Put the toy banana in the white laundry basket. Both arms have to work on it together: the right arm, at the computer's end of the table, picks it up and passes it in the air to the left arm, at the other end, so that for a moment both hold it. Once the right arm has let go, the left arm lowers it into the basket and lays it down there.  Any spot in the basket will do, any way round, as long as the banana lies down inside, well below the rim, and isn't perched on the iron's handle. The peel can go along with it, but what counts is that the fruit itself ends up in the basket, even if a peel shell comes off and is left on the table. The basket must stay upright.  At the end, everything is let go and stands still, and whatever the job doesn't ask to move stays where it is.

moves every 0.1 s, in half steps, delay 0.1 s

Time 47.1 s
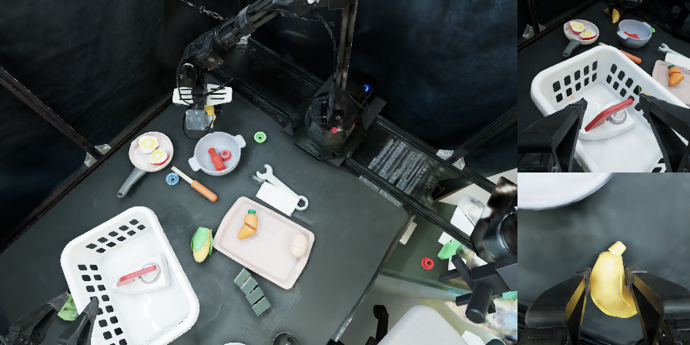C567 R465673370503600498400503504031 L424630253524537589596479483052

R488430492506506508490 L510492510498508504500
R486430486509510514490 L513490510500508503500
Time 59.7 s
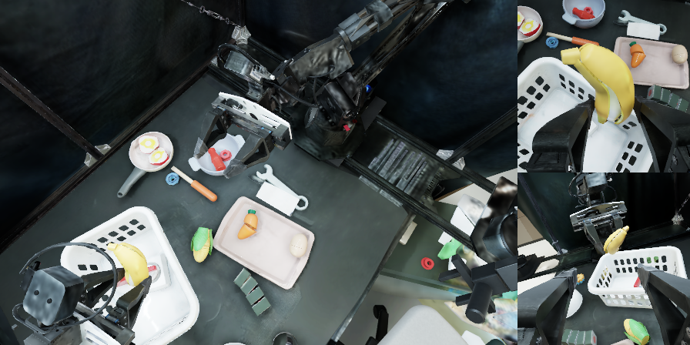C567 R479600299437498423425527561059 L449623261537564567592485463035

R498528504502502493500 L474520462459474507490
R498524501502500493500 L475522463461474506490
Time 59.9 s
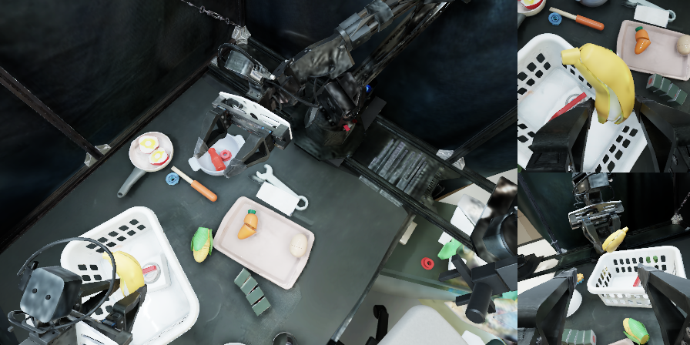C567 R479601299436498423426527561059 L447625256530575559595482475035

R498526501502500493500 L476526461461474509490
R498520501 L476530461461472509490
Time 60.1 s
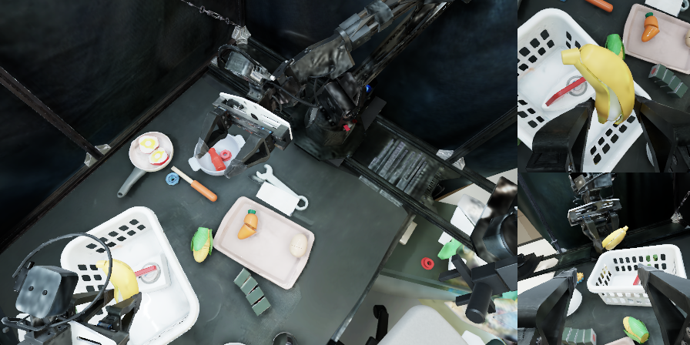C567 R479602299436499423426528561059 L444626253524581553597480485035

R498512501 L478530461462470510490
R500508500 L478532464463470512490
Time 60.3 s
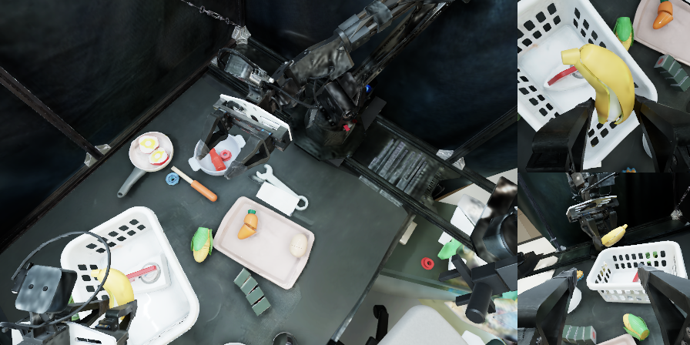C567 R479603299436500423426528561059 L442629249518587545598481497035

L478532464465470513490
L479534468465470513490
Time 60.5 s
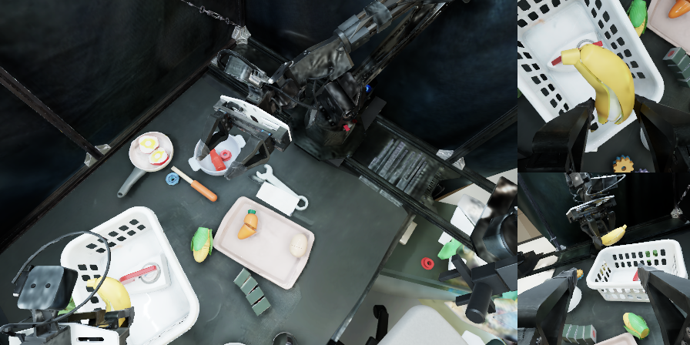C567 R479603299436500423426529561059 L441631246512592537598484508035

L482534471466470515490
L488524482478480511490
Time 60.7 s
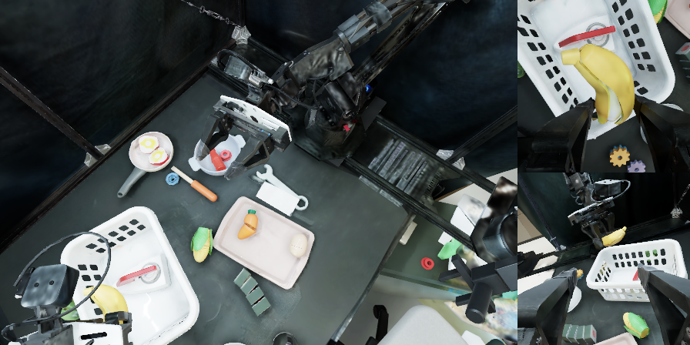C567 R479603299436500423426529561059 L439634243506596528598489519035

L489524486477478513490
L491526486476476515490
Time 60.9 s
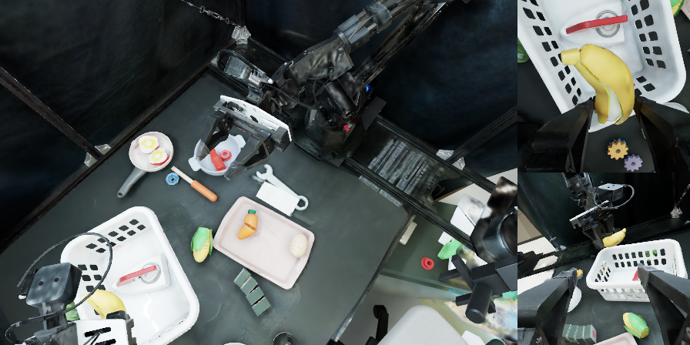C567 R479603299436500423426529561059 L438635242503597524597491523035

L490522490480480514490
L491520492482482512490
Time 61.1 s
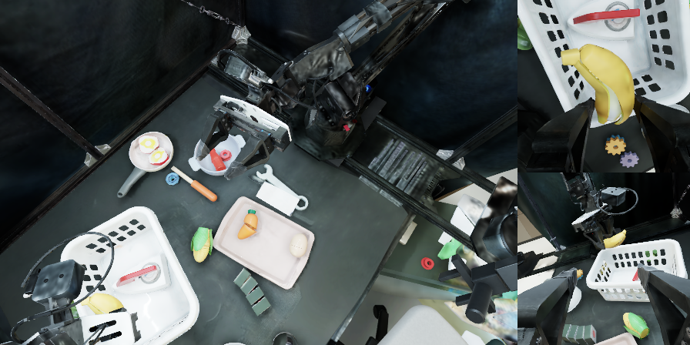C567 R479603299436500423426529561059 L438636241498598517595497531035

L492520494480478514490
L493520495480478514490
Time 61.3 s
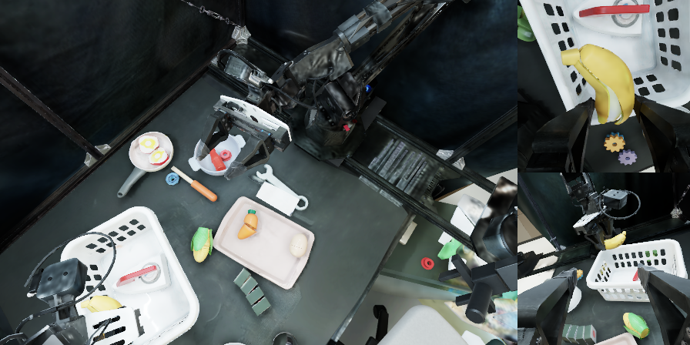C567 R479603299436500423426529561059 L437638240493599511593502537035

L492520496475474517490
L492520496472470520490
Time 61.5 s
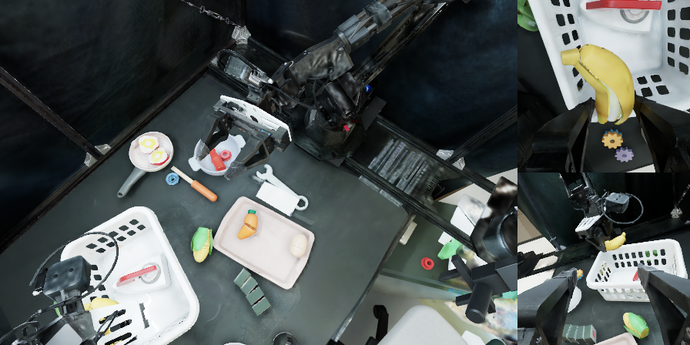C567 R479603299436500423426529561059 L438639239489599504590508543035

L489518496474470521490
L489514496477474519490
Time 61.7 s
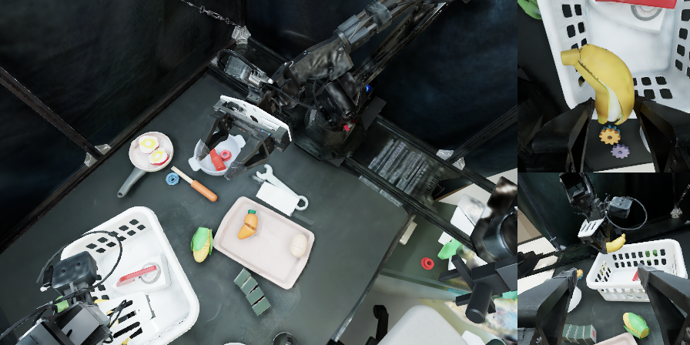C567 R479603299436500423426529561059 L438641239485599497586515548035

L490508498485484513490
L492506499492492506490
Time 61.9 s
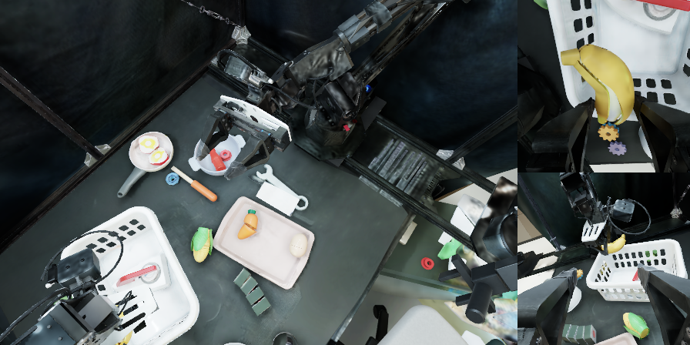C567 R479603299436500423426529561059 L437641238481598491583521552035

L491504502497494505490
L491506502498496504490
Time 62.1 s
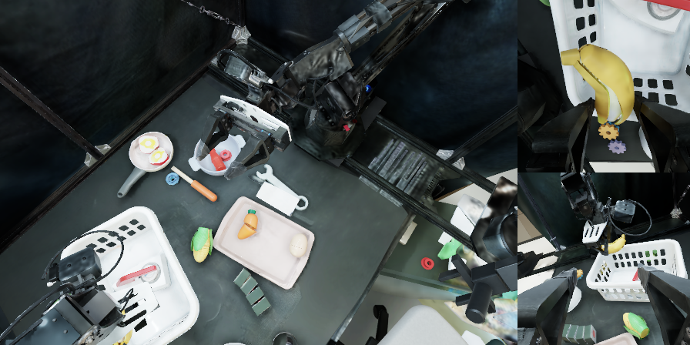C567 R479603299436500423426529561059 L437642238480597489582523553035

L491506502
L490504500
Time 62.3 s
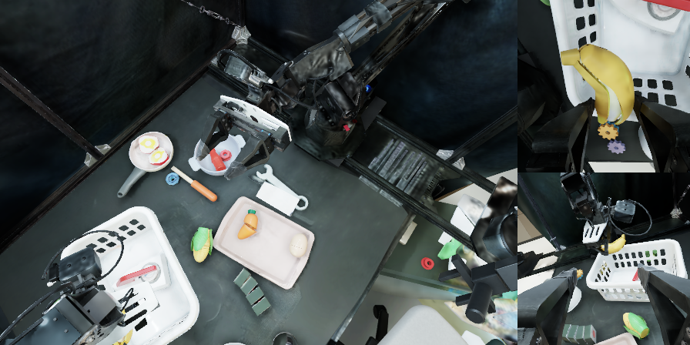C567 R479603299436500423426529561059 L437642238480597489581523553035

L492504499
L494504499
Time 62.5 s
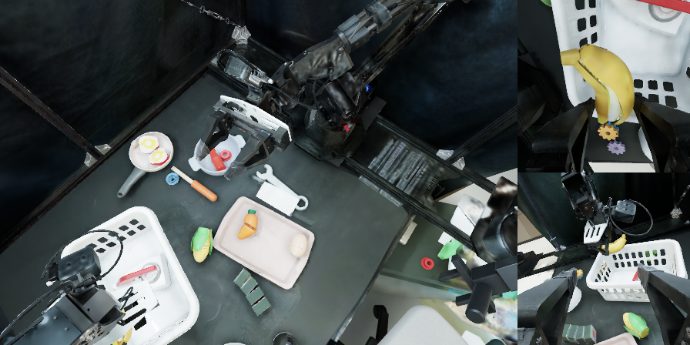C567 R479603299436500423426529561059 L437642239479597488581524554035

hold
hold
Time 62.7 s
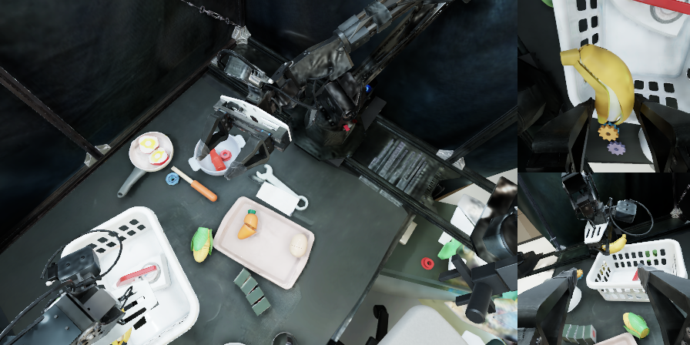C567 R479604299436500423426529561059 L436642239479597488580524554035

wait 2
L499516498
L500528500
L504550499497498500490
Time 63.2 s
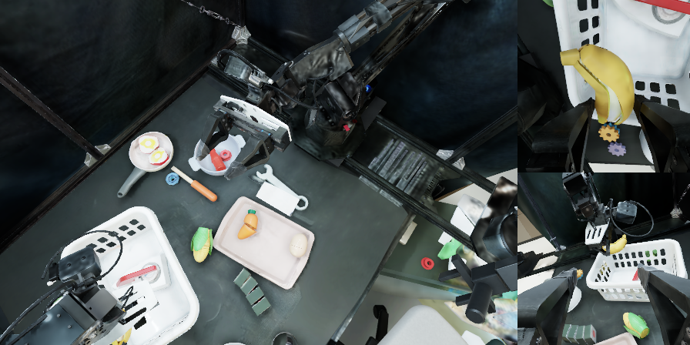C567 R479604299436500423426529561059 L436644238478597488580525554035

L504566499
L504570499
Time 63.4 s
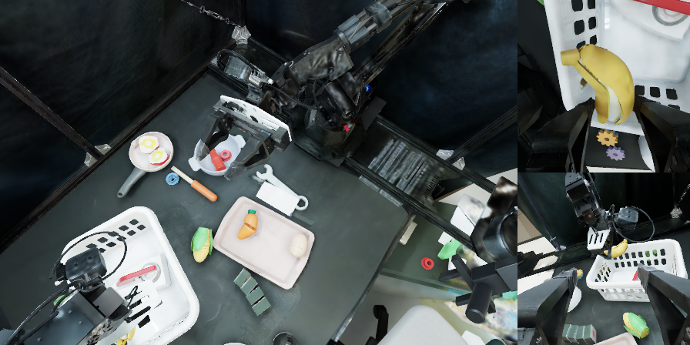C567 R479604299436500423426529561059 L436649239478597487580525555035

L503568500499498498490
L503562500
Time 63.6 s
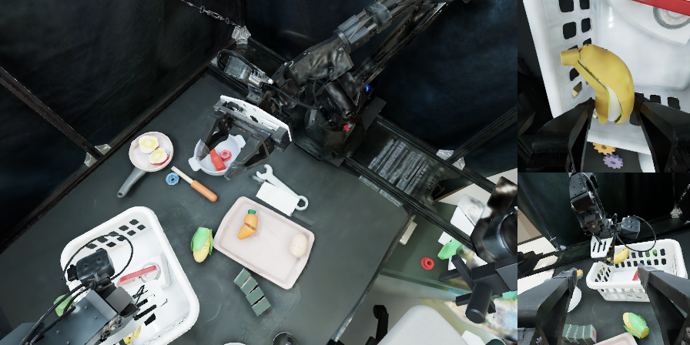C567 R479604299436500423426529561059 L437654239478597487580525555035

L500560497
L502552499
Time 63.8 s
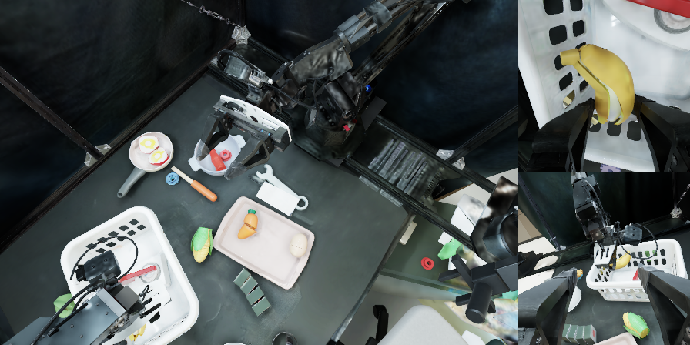C567 R479604299436500423426529561059 L437661239479597486579525555035

L500544497
L500530497
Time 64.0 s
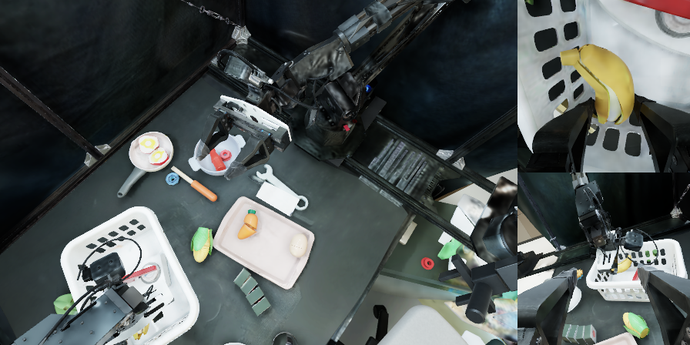C567 R479604299436500423426529561059 L437664239479597486579525555035

L500524497
L500522497
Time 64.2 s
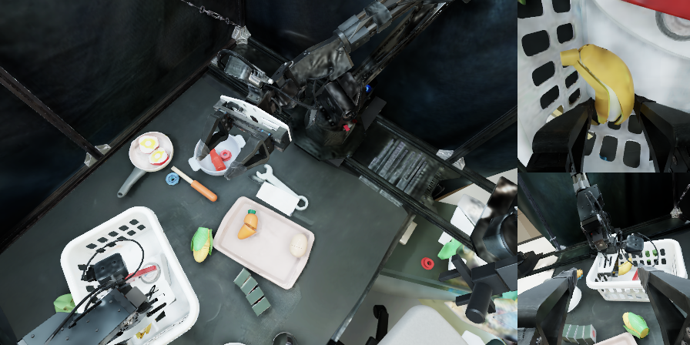C567 R479604299436500423426529561059 L437667239479597486579525555035

L500522497
L499514498
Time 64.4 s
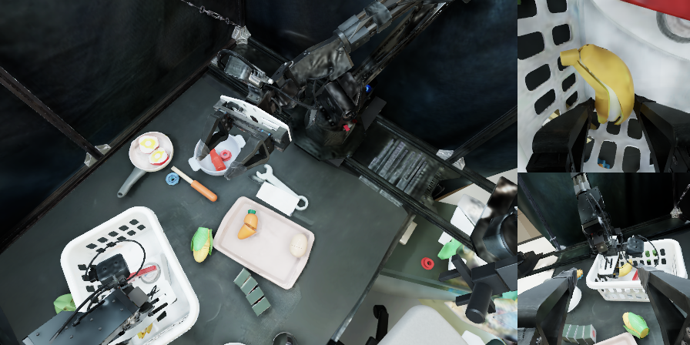C567 R479604299436500423426529561059 L437669239479597486579525555035

L500512497
L500514497
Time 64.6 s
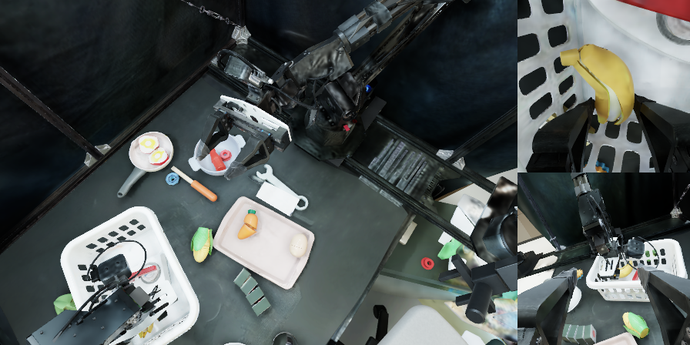C567 R479604299436500423426529561059 L437670239479597486579525555035

L499516498
L499514498
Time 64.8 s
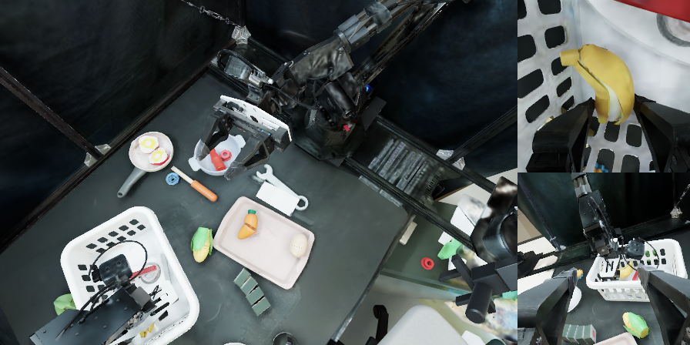C567 R479604299436500423426529561059 L437671239479597486579525555035

L499512496
L500508497
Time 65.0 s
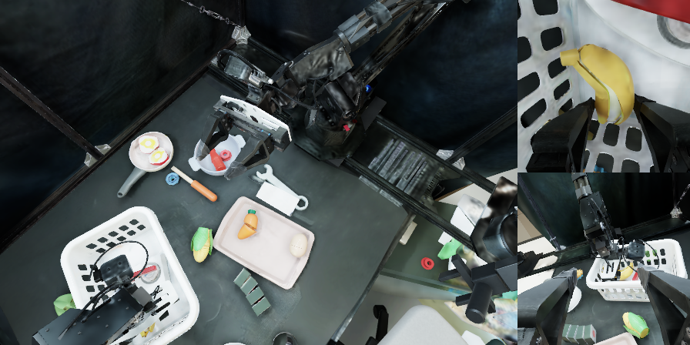C567 R479604299436500423426529561059 L437672239479597486579525555035

L500504497
hold
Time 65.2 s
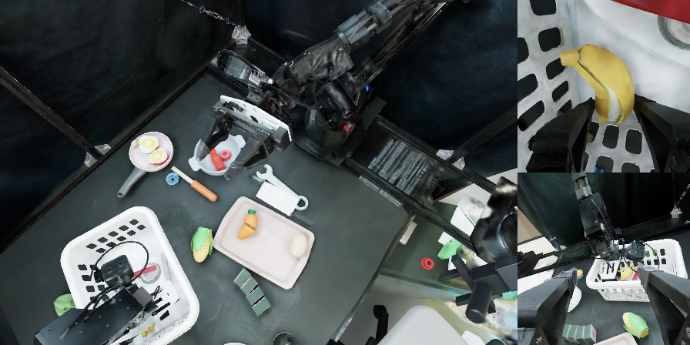C567 R479604299436500423426529561059 L437672239479597486579525556035

hold
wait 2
L499498498499500498514
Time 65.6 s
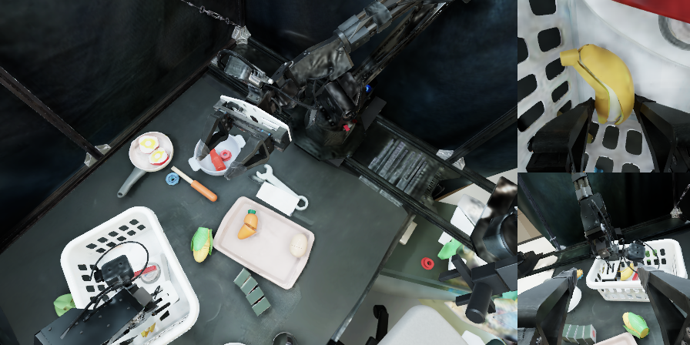C567 R479604299436500423426529561059 L437673239479597486579525556035

L500500497499500498511
L502498499500500497507
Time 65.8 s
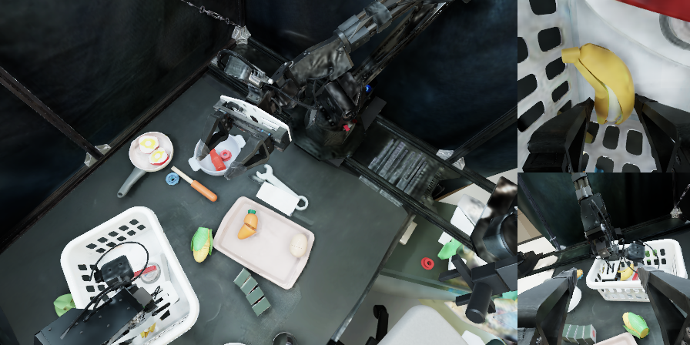C567 R479604299436500423426529561059 L437673238479597486579525556045

hold
hold
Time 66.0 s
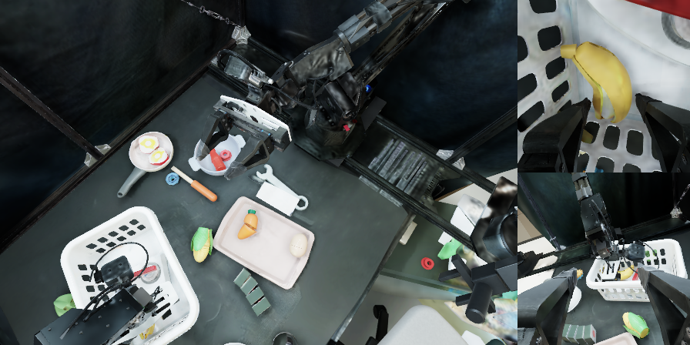C567 R479604299436500423426529561059 L437673238479597486579525556045

hold
L500488500
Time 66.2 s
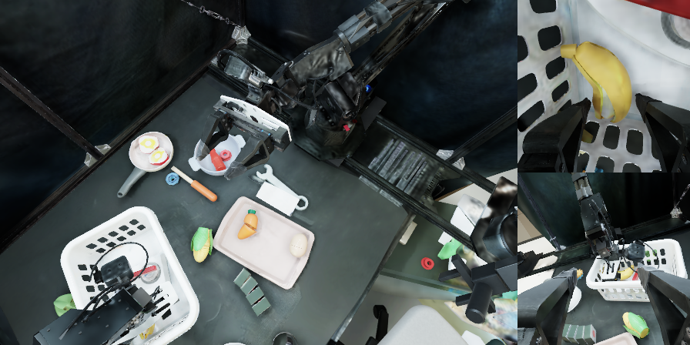C567 R479604299436500423426529561059 L437673238480597486579525556045

L498480501
L500466500
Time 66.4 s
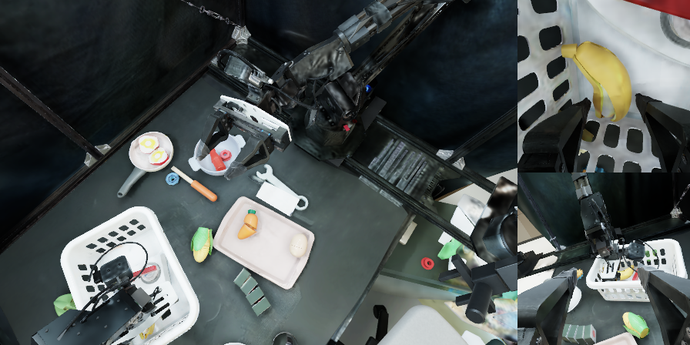C567 R479604299436500423426529561059 L436671238480597486579525556045

L501454502
L505436506
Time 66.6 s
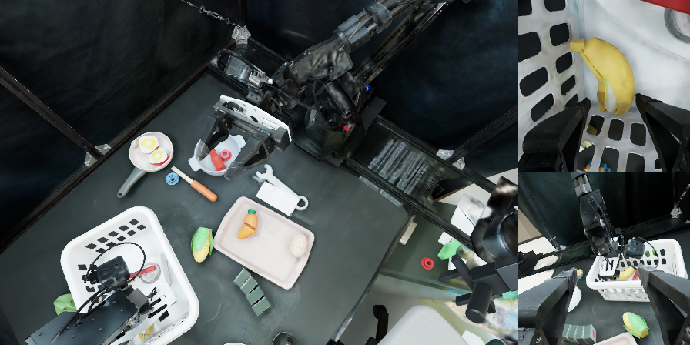C567 R479604299436500423426529561059 L436668238479597485579525556045

L504426505
L504410505
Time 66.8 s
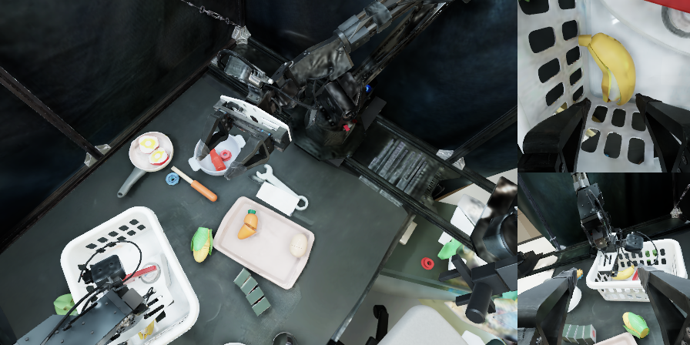C567 R479604299436500423426529561059 L436662238479597485579525556045

L505396506
L505392506
